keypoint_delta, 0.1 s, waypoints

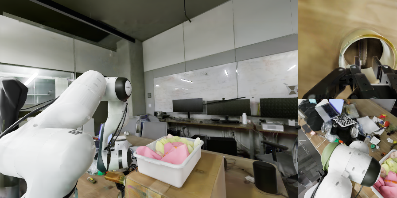R -179 578 765, 0 100 -1, -91 1 41, 24. Camera 616, 0 -1 100, 100 6 0

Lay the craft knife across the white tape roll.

R493437498494501503502501499
